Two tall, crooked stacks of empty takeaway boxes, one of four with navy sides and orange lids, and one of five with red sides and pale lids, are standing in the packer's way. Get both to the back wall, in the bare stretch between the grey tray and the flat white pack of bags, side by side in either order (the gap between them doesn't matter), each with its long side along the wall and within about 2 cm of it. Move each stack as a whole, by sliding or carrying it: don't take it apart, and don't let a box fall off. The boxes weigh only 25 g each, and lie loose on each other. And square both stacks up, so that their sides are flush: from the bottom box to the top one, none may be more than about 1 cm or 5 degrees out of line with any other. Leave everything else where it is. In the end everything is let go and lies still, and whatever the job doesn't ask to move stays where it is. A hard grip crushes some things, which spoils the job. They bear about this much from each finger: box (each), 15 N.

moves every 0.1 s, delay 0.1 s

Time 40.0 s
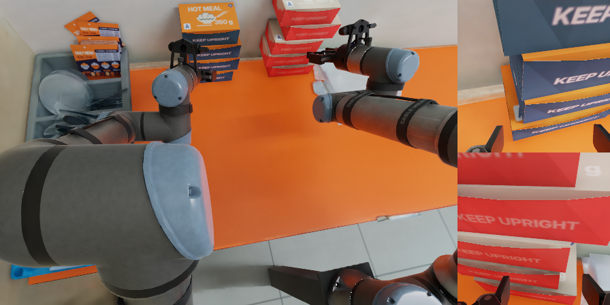C567 R589658414468563571593507536077 L487669397514566573599490489087

R508524500495493501500 L496512502497505498500
R508524500495493501500 L496512502497505498500
R507524501495493501506 L497511504497505498500
R506524502494493500505 L498511506497505498500
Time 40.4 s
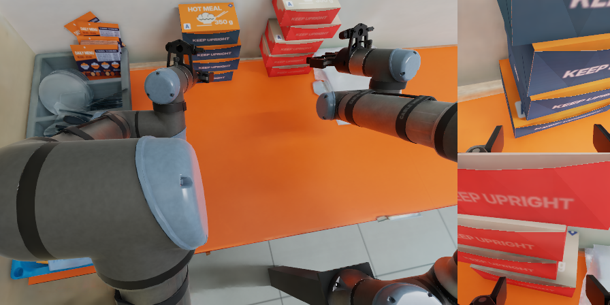C567 R591664414463565566591509541080 L486672398518568571598489486087

R505524503494493500505 L498510508497505498500
R505524504494493500505 L499509509497505498500
R505523504494493501500 L499509509497505498500
R502521508495494501500 L499508510497504499500
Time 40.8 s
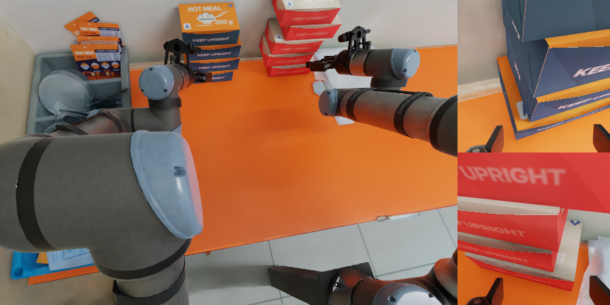C567 R592670415459568561588512546086 L485675400522570568597487482087

R500519511497496501500 L500508510498502499500
R498517515498497500500 L500508511
R497516517498498500500 L500508511
R496515518 L500507511
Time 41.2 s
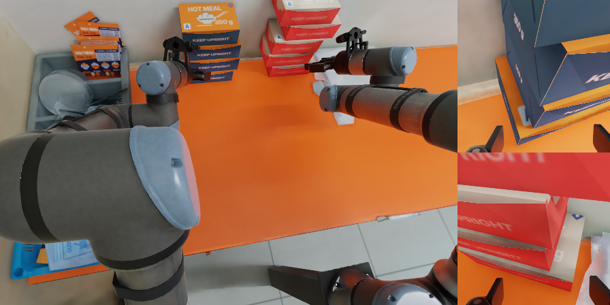C567 R593674417456570557586514549086 L485677402524571566597485480087

R496515518498498500500 L500507512
R496515518 L500507511
R491511512 L507505510
R486508507 L513504508
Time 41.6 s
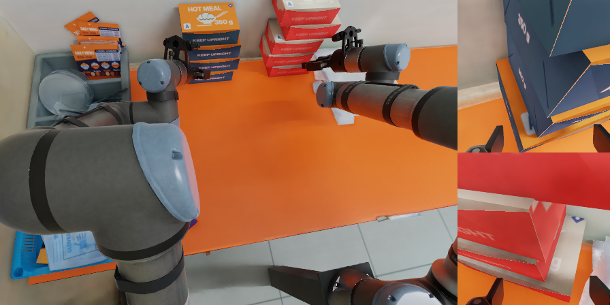C567 R592678422456571555585514550086 L484679405524571566597485480087

R481505502 L519502506
R477503499 L523501505
R476501497 L525501504
R476501496 L525500504
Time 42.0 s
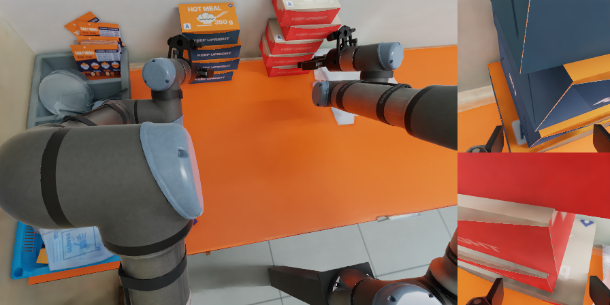C567 R588679423455571554585515551086 L488679407525571566597485480087

R477501495 L525500503
R478500495 L524500503
R480499496 L522500503
R481498496 L521501502
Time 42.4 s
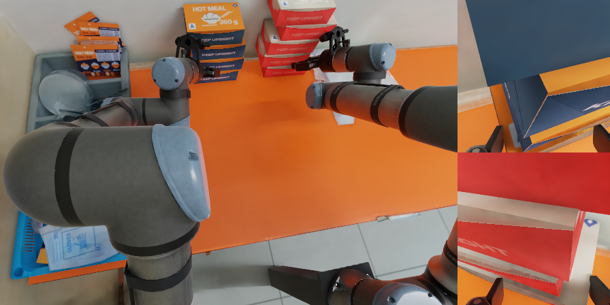C567 R582680422455571554585515551086 L493679408524571566597485480087

R483498497 L519501502
R484498497 L518501502
R486498497 L516500502
R487499497 L515500501
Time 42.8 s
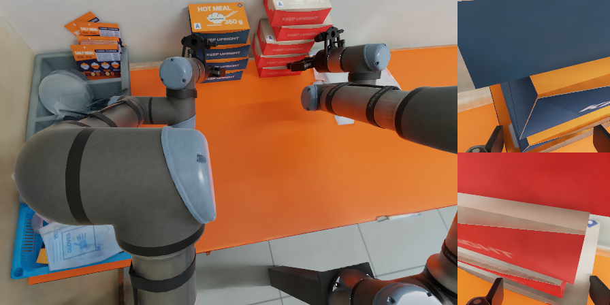C567 R578680421455571554585515551086 L497679408524571566597485480087

R489499497 L513500501
R490499498 L512500501
R491498498 L511500501
R491498498 L511500501
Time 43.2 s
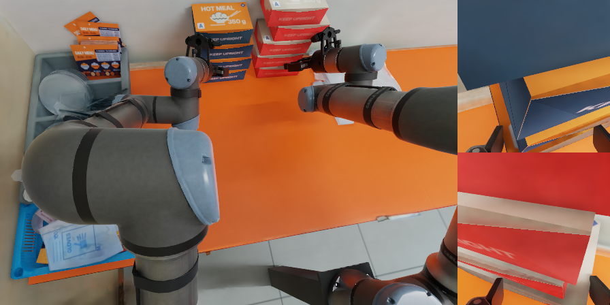C567 R575680421455571554585515551086 L500679409524571566597485480087

R492498498 L510500501
R493498498 L509500500
R494499498 L508501500
R494499498 L508501500
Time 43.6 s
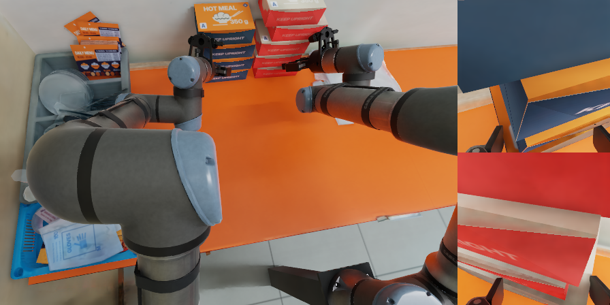C567 R573680421455571554585515551086 L502679409524571566597485480087

R495499499 L507501500
R495499499 L507500500
R495498499 L507500500
R495498499 L507500500
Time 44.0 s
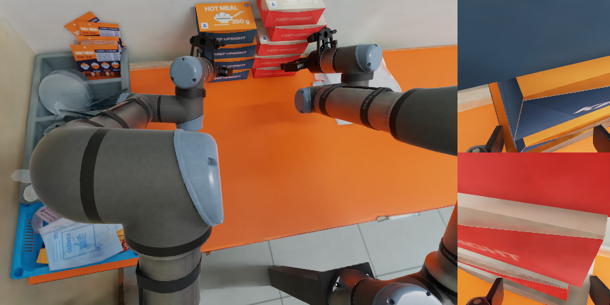C567 R572680421455571554585515551086 L503679409524571566597485480087

R495499498 L507500500
R495499498 L507500500
R495499498 L506500500
R495498498 L506501500
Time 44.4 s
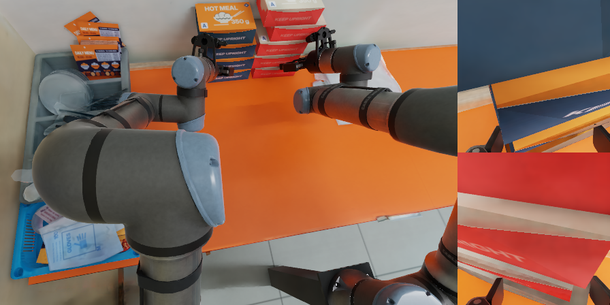C567 R571680420455571554585515551086 L504679410524571566597485480087

R496498499 L506501500
R496498499 L506501500
R497498499 L505500500
R498498499 L505500499
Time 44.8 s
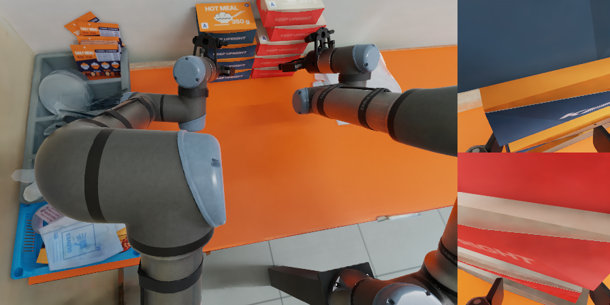C567 R570680420455571554585515551086 L505679410524571566597485480087

R498499499 L504500499
L503500499
L503500499
L502500499
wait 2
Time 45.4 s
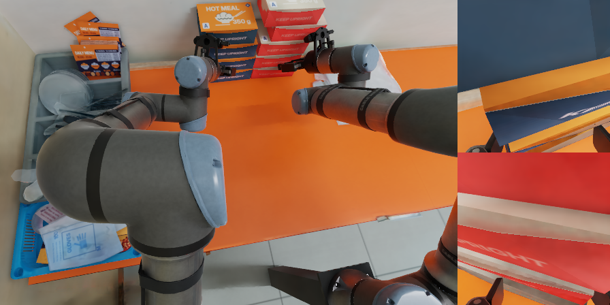C567 R570680420455571554585515551086 L506679410525571566597485480087

hold
hold
hold
L501500500
R499500500 L502500501
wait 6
R499500500
R498500500 L502500500
R498500500
R498500500
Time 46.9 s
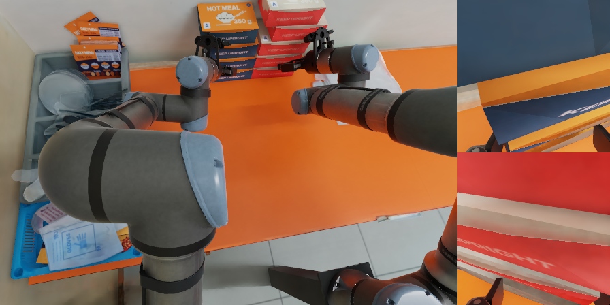C567 R569680420455571555585515550086 L507680410524571566597485480087

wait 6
R502500500 L498499498
R505500500 L495500497
R512482499 L489483494
R518464498 L482467491
R528449500 L479449492
R534441502 L479437493
R537436504 L481431495
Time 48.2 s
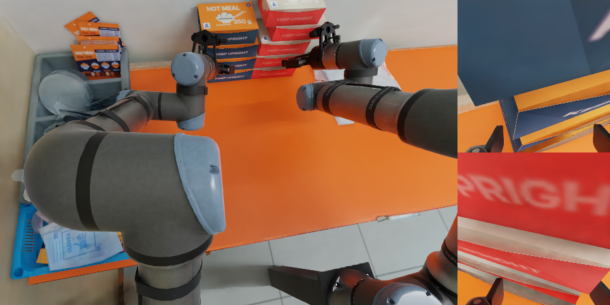C567 R573673420455571554585515551086 L504674408525571566597485480087

R537433506 L484428497
R528439505 L488435499
R519445504 L491442500
R506461502 L495458502
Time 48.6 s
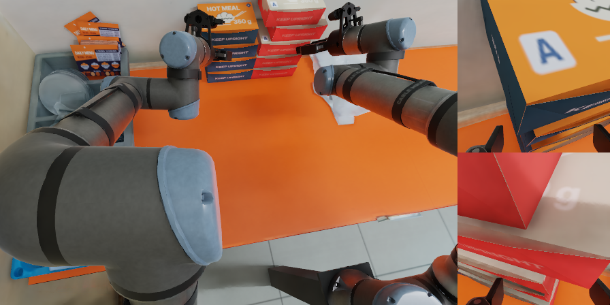C567 R581658421455571554585515551086 L500658407525571566597485480087

R495475501 L498472502
R487486500 L500483503
R481493499 L502490503
R483496499 L502494502
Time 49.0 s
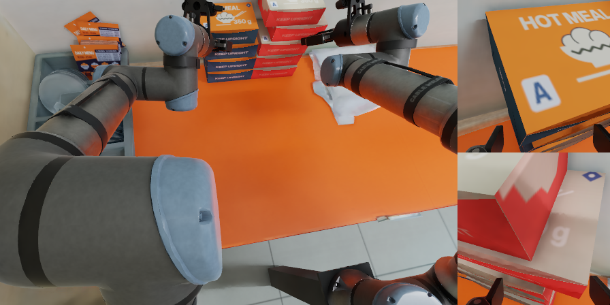C567 R580650421455571554585515551086 L500651408525571566597485480087

R487498499 L503495502
R490499499 L504497501
R492500499 L505498501
R493500498 L505499501
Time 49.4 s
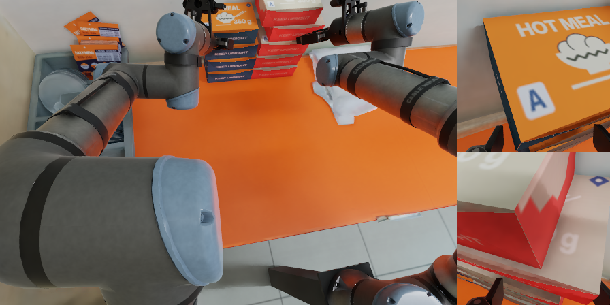C567 R576649421455571554585515551086 L501650409525571566597485480087

R493500498 L506499501
R493500498 L506500502
R492500499 L506500502
R492500499 L506500502
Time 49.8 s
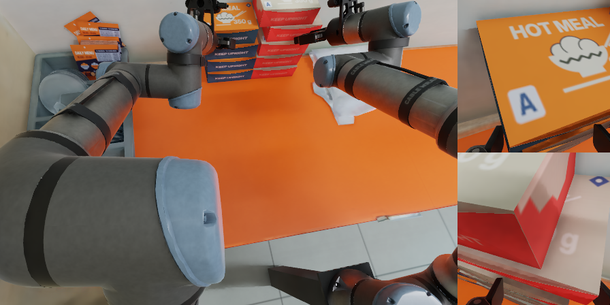C567 R574649421455571554585515551086 L502650409525571566597485480087

R492501499 L506500502
R492501499 L506500501
R492501499 L506500501
R493500498 L506500501
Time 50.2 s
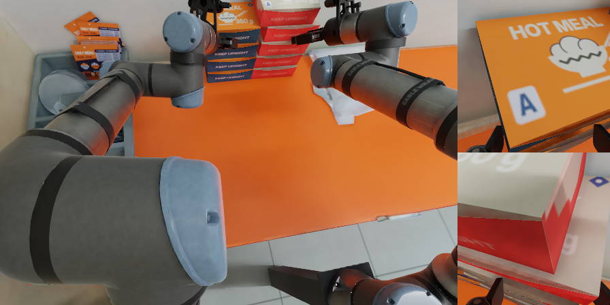C567 R572649420455571554585515551086 L504649409525571566597485480087

R493500498 L506501501
R493500498 L506501501
R494500499 L506501501
R496500499 L504500501
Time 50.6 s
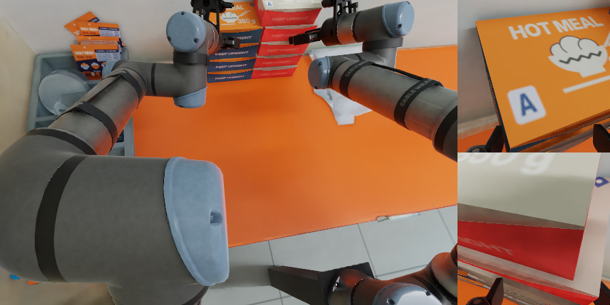C567 R570649420455571554585515551086 L506650410525571566597485480087

R498500499 L503500501
R502500498 L499500498
R506500497 L495500495
R514493489 L491493485
R521486482 L486485476
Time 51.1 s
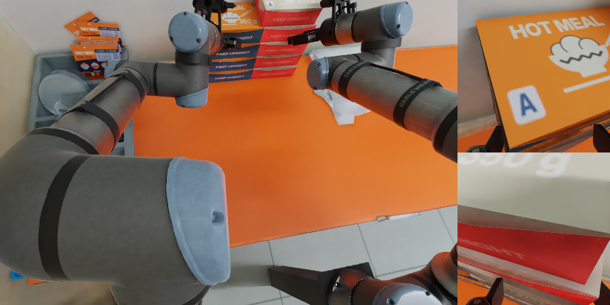C567 R570649419455571554585515551086 L506650409525571566597485480087

R526473465504497500500 L487470459504503502500
R528463450508495499500 L490459445508506504500
R529455439512492498500 L494451433511508506500
R529450432514491498500 L496446426513509507500
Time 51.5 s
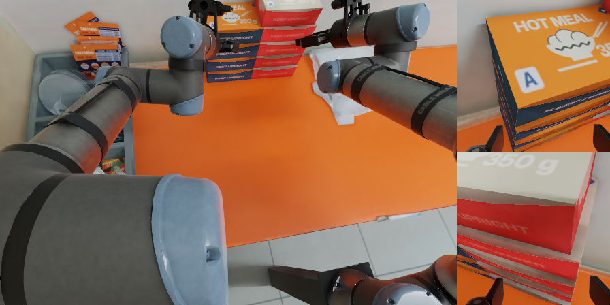C567 R575644412454570555584513553086 L504645401525570567597487477087

R522461446512493498500 L497457442511507506500
R522460444512492498500 L498456440511508506500
R522458441513492498500 L498455438512508506500
R518467453510493498500 L498464450509507505500
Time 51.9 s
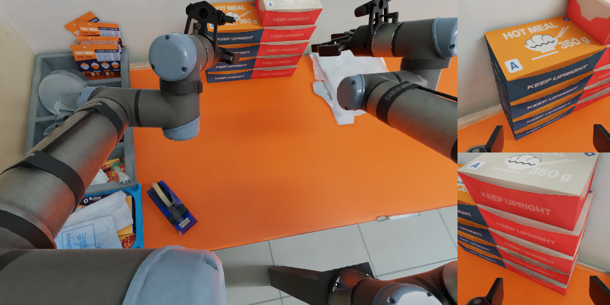C567 R580633398451564559580506559086 L504634385527565572595494470087

R514476466507495499500 L498473464507505504500
R509487480504497499500 L498484479504503502500
R505494490 L498491489
R503498495 L498495494
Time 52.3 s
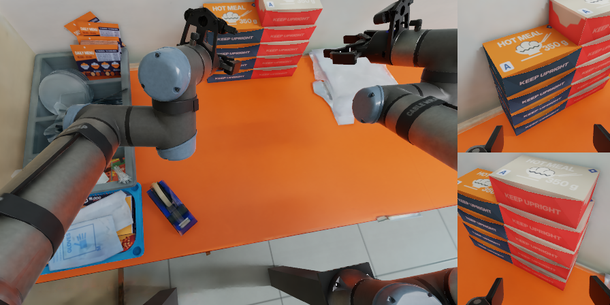C567 R584626389449561561577501563086 L503627376528561574594499465087

R502499498 L498496497
L499497499
L499498500
hold
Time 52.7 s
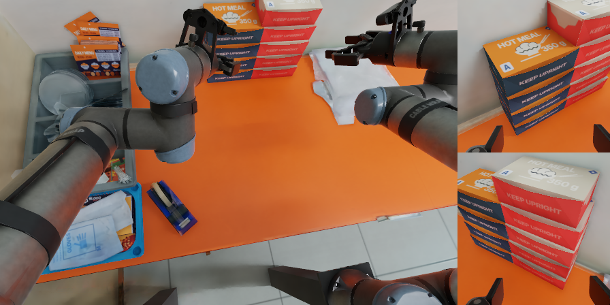C567 R584626388449560561577500564086 L503626374528560574593500465087

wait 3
L504501505499499500500
L508501509499498499500
L512502513498498499500
L516503515497498499500
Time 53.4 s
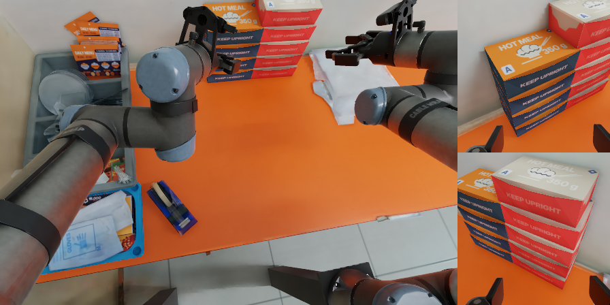C567 R584626388449560561577500564086 L503625376528560575594500465087

L517503516497498499500
L518503517496498498500
L518503517496498498500
L518502518496498498500
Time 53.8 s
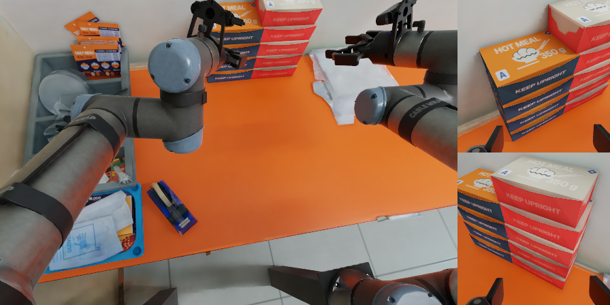C567 R584626388449560561577500564086 L507625379527562574594498467087

L518502518496498498500
L518502518496497498500
L518503518496497499500
L517503517497498499500
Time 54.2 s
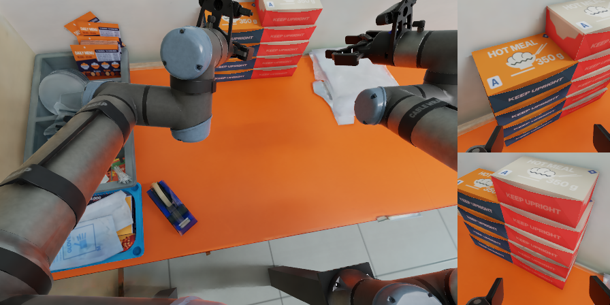C567 R584626388449560561577500564086 L511625384527563573595495469087

L517503517497498499500
L518503517497498498500
L518503517496498498500
L518503517496498498500
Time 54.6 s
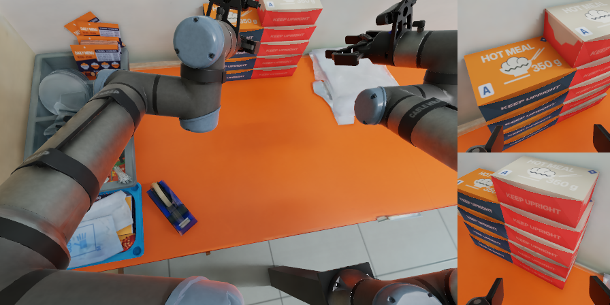C567 R584626388449560561577500564086 L515625388526565572595493471087

L518503517496498498500
L518503518496498499500
L518502518496497499500
L518502517496497499500
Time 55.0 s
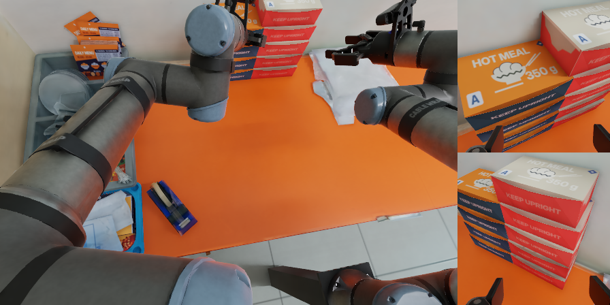C567 R584626388449560561577500564086 L519625392526566570596491473087

L518502517497497498500
L518503517497498498500
L518503517497498498500
L518503517496498498500
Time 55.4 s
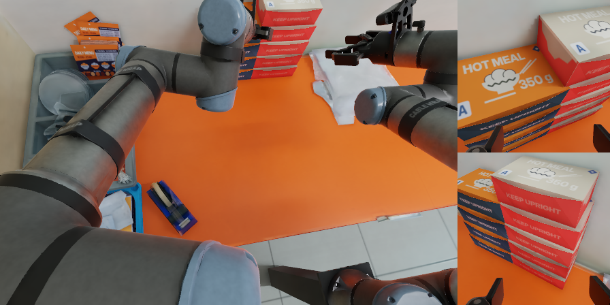C567 R584626388449560561577500564086 L523625396525568569596489475087

L518503517496498499500
L518503517496498499500
L518503518496498499500
L518503517496498499500
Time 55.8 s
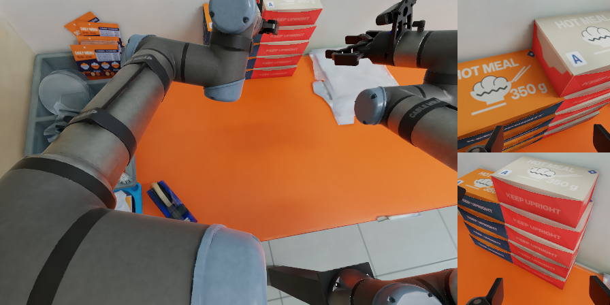C567 R584626388449561561577500564086 L527625401525569568597487477087

L518503517497498499500
L518503517
L518503517
L518503517
